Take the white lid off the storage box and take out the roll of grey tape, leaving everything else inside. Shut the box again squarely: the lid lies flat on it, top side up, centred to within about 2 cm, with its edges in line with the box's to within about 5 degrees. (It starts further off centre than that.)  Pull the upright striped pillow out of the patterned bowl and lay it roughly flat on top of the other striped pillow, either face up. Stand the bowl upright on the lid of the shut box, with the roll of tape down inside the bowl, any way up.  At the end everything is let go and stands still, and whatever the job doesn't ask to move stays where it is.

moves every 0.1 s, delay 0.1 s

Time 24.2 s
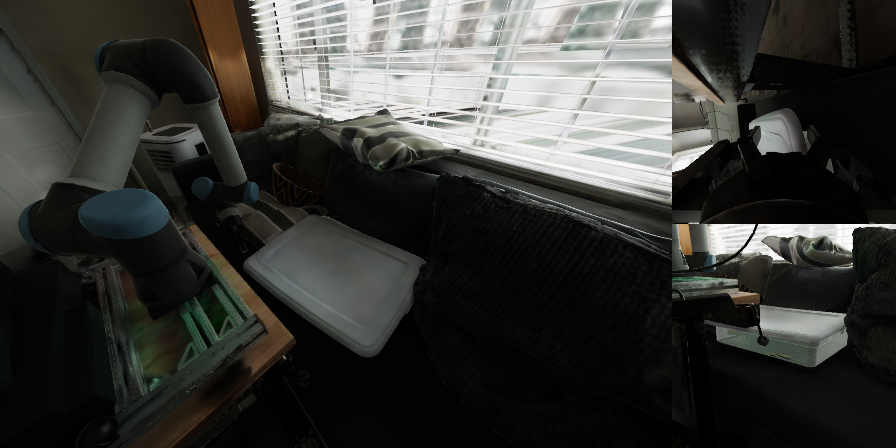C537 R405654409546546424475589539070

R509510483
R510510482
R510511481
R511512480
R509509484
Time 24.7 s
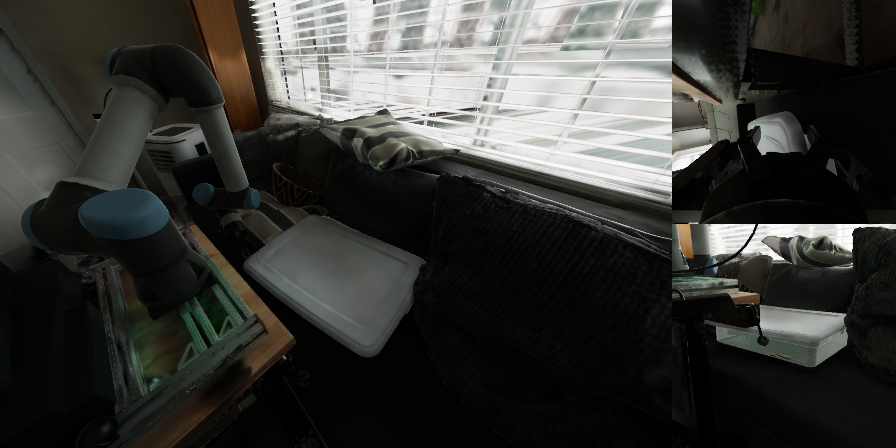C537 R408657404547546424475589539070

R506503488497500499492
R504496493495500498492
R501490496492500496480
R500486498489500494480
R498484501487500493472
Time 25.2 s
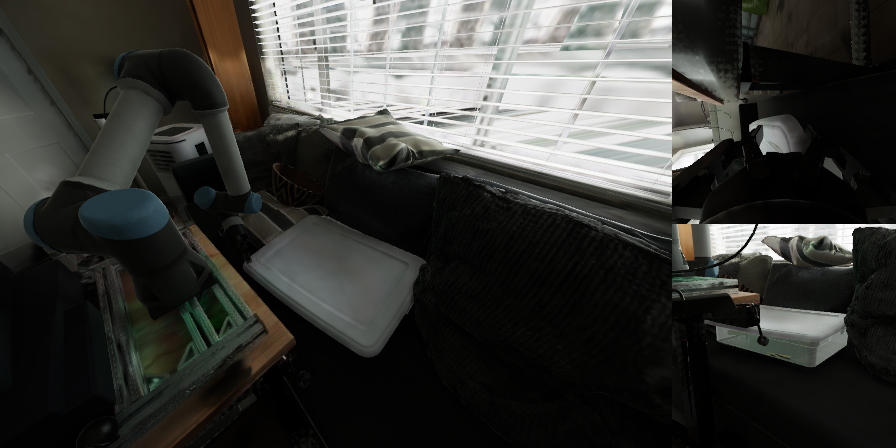C537 R409658401547542423476591535063

R497484502486500493473
R496484503486500493468
R495485504487499493470
R495487503488499494463
R496490503490499495465
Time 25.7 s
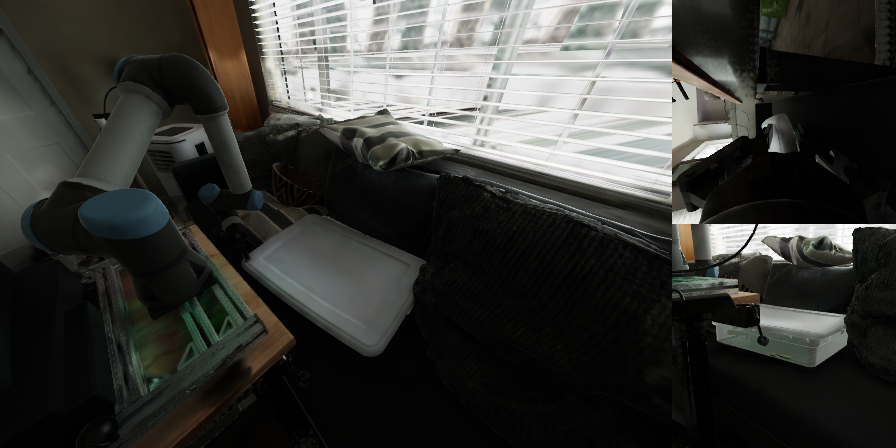C537 R409653401550528418483596522029

R500478502485499498477
R503465502480498500479
R506452504476498503480
R508444506473498505482
R510445514479500506484
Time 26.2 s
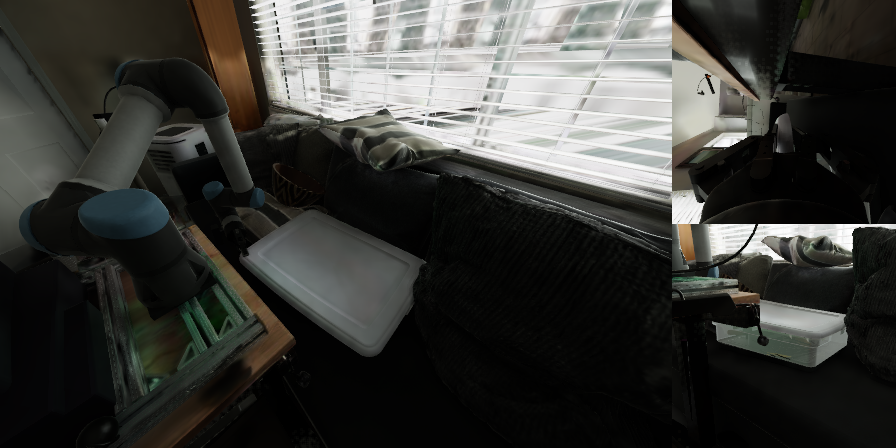C537 R409646402552512415485599505015

R511449522487502506487
R511454528494504506489
R511458532499505506490
R511460530505507504490
R511460527510508502490
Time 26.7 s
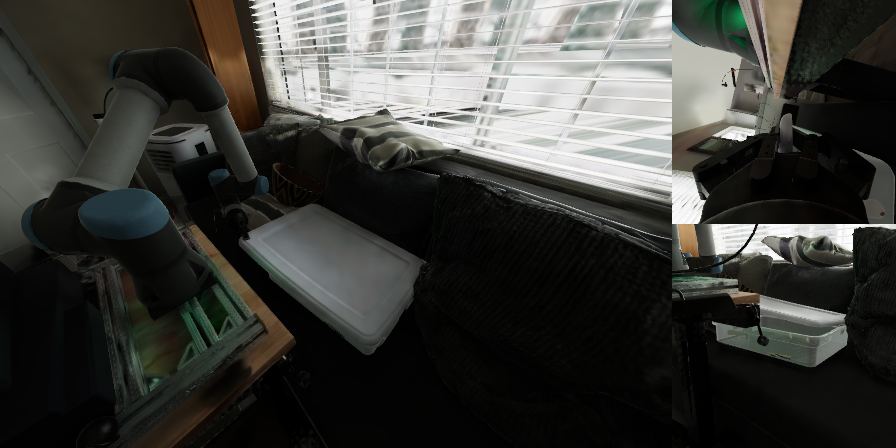C537 R412631408550503414479597491010

R511463518516508498490
R510465509522508494490
R509467502525509492491
R508469498528509490491
R508470496529509489491
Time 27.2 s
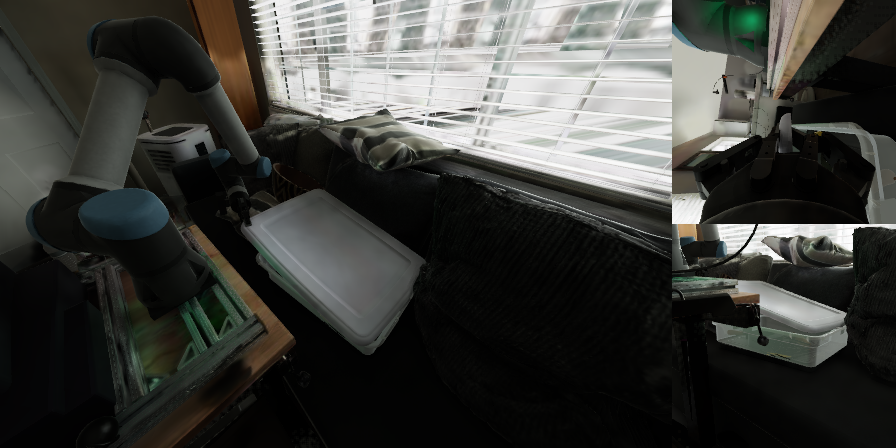C537 R415621413544517412481598509009

R507470495530509489491
R503457500530509493491
R498444505530509497490
R497452505523507499488
R497464504516504500487
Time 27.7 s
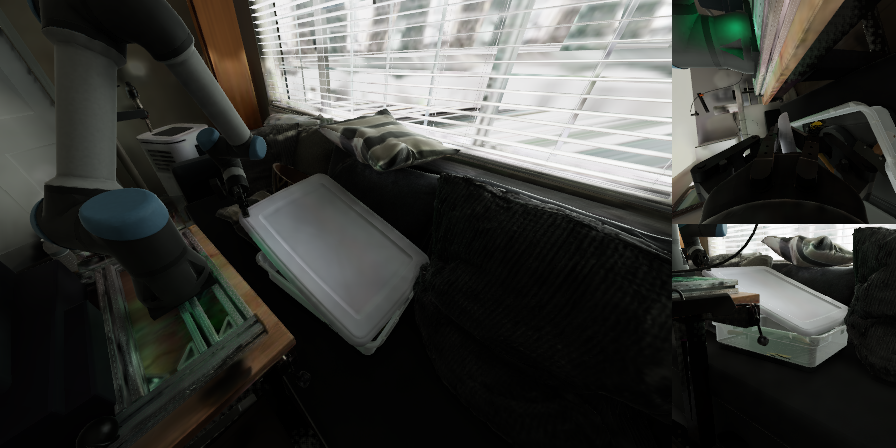C537 R416610413538539416492592539013

R498478502509503500487
R499489501505501500487
R499494500
R500497500
hold
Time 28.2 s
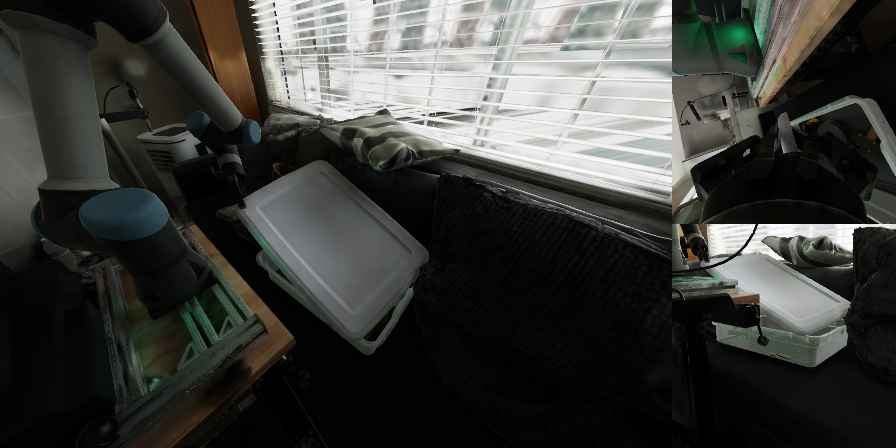C537 R415603414536548420493587549013

hold
hold
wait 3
R499501506499501500490
R498501512499502500490
R497502517498503500490
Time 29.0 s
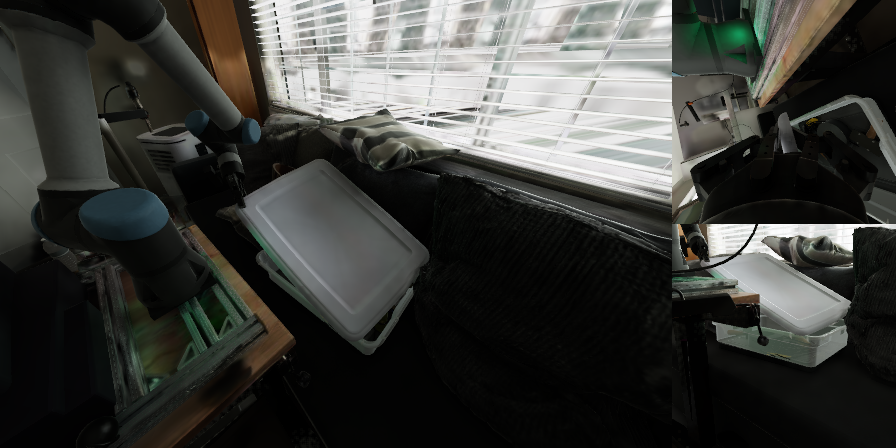C537 R416602414536548420493587549013

R496502521498503500490
R496502523498504500490
R495502524498504500490
R495502525498504500490
R496502521498503500490
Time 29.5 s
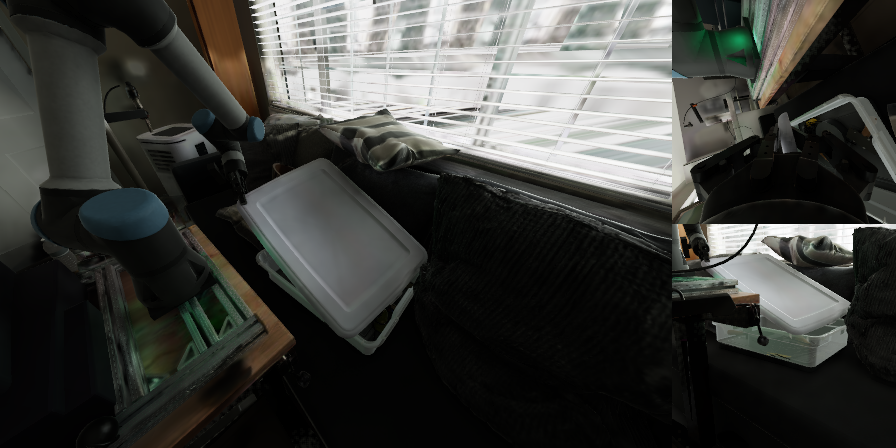C537 R415603420533547418495587548013

R495502521499503500490
R494502521499503500490
R493502522499503500490
R492502524499503500490
R491502524499503500490
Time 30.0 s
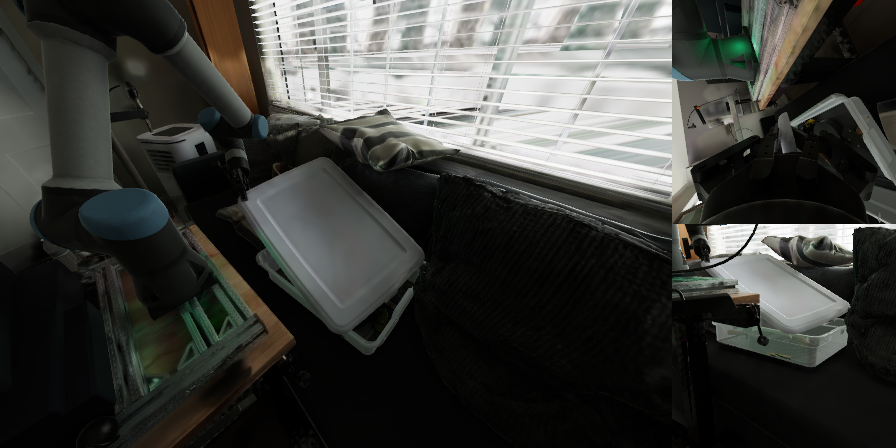C537 R413603426530546417496588547013

R491502524499503500490
R491502524499503500490
R492502521
R492502520500503500490
R491502520
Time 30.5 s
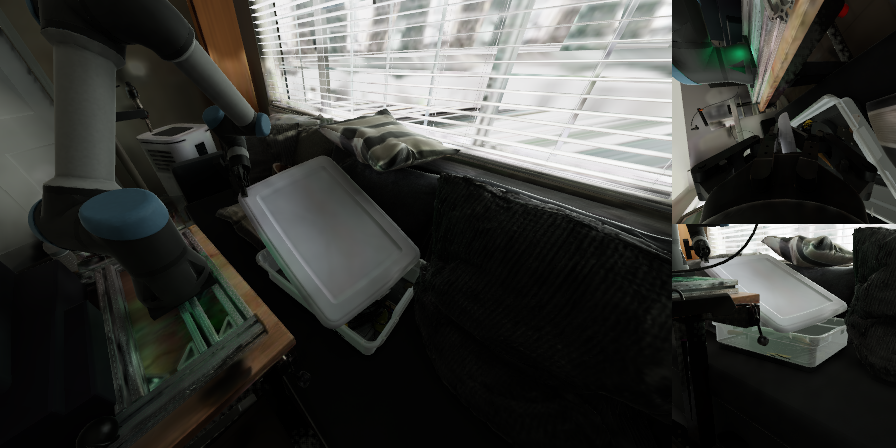C537 R411603433527546415498588547013

R490501521500503500490
R489501522
R489501523500503500490
R488502523
R488502523500503500490
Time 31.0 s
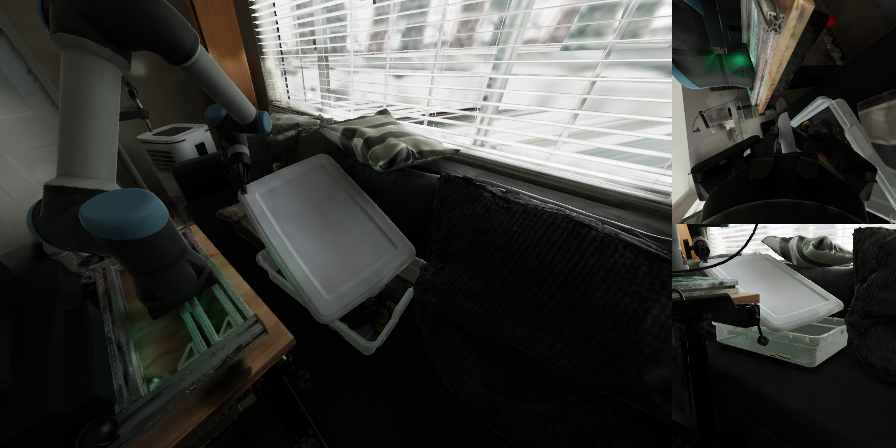C537 R409603440525546415499588547013

R490502520
R490502520
R490502520500502500490
R489502521501502500490
R488502522501503500490
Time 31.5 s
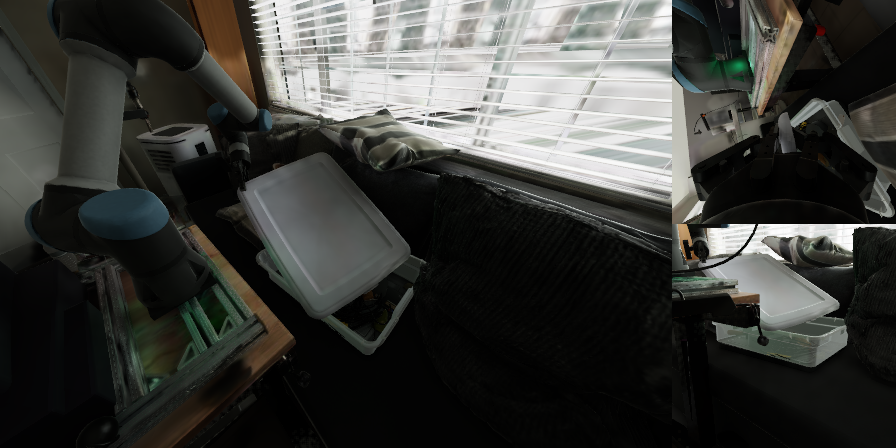C537 R406604446523546414500588547013

R488502523
R488502523500503500490
R488501523
R490501519500502500490
R489501519500502500490
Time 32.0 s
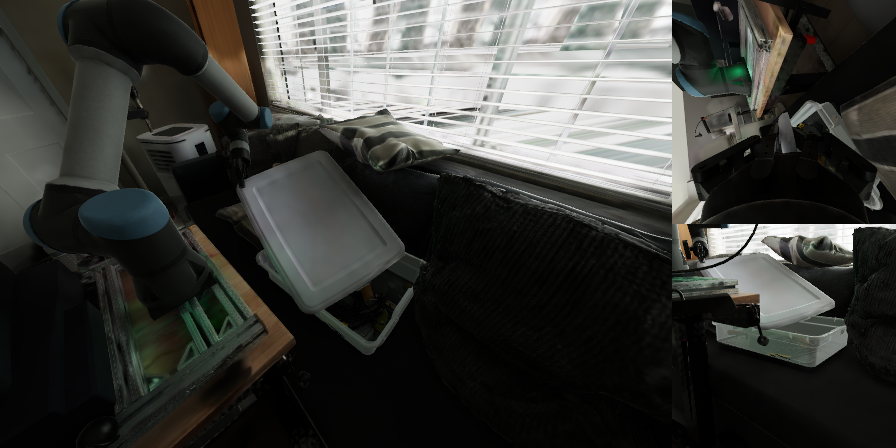C537 R403604452520547414501588548012

R489502520501502500490
R489502521501503500490
R488502522
R488502522500503500490
R488502523
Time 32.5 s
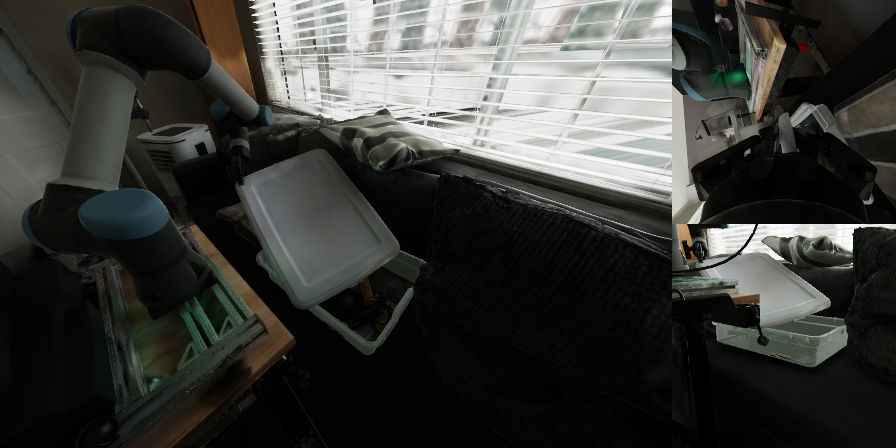C537 R400604458518548414502587549012

R488502523500503500490
R490502520
R489502520
R489502520501502500490
R489502521501503500490
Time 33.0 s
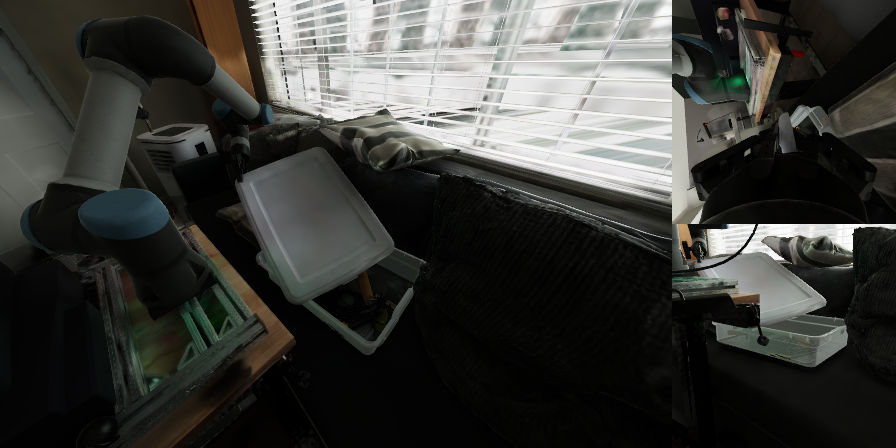C537 R397604465516548414503587549012

R488502522
R488502523
R488503523500503500490
R487503523
R489503520
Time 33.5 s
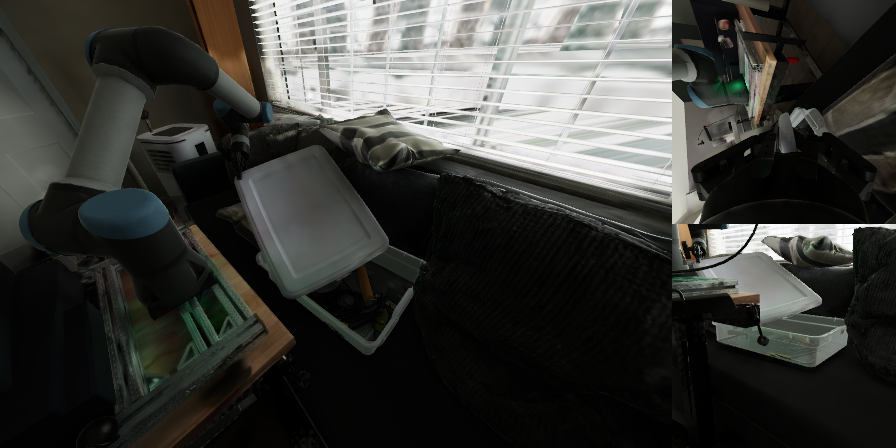C537 R394604471513549414505587550012

R488502519500502500490
R488502519
R487502520501502501490
R486502521
R486502522
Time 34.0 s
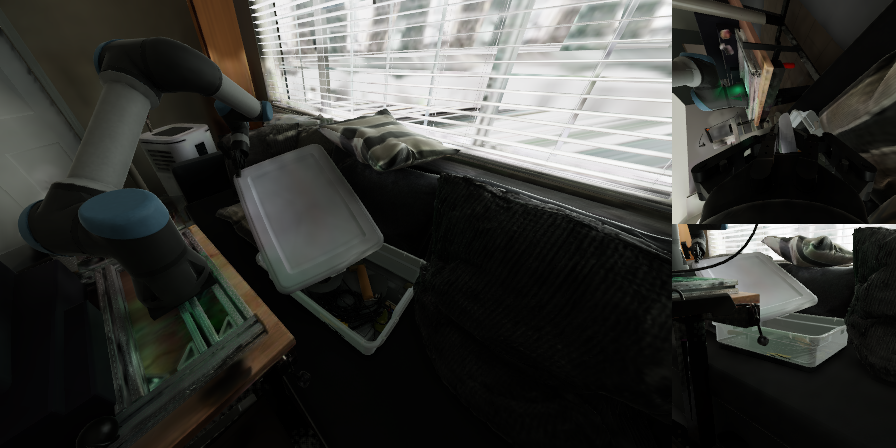C537 R391605477511549413505587550012

R486502522500502500490
R486503523
R487503519
R486503518500501501490
R485502518
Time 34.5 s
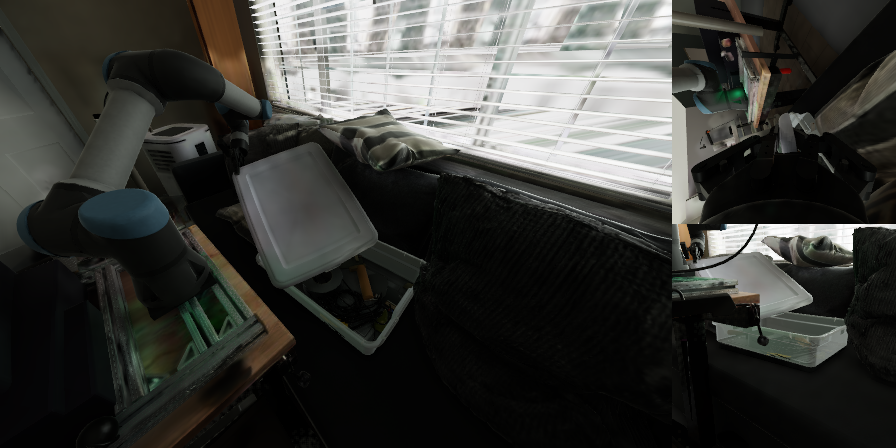C537 R388605483510549413506587550012

R484502518
R483502519
R483502519
R482502520499500501490
R482502520
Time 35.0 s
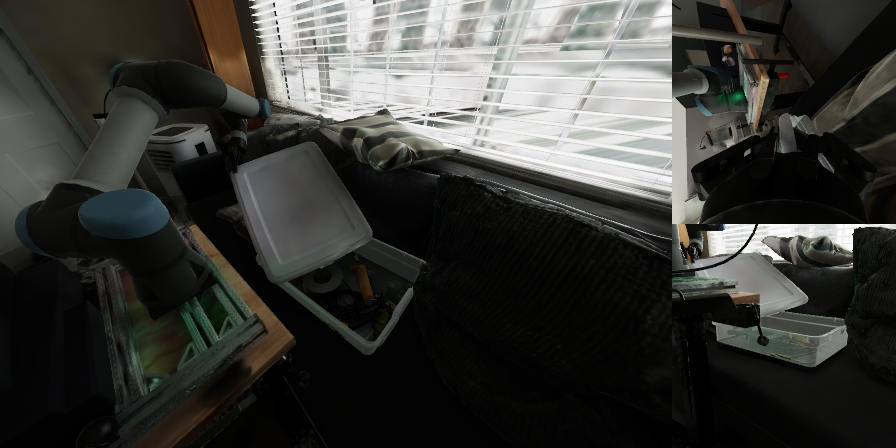C537 R383605489509549413505587550012

R484502517
R485503516498497505490
R485503516497495510490
R486504515496494512490
R489505512494493516490
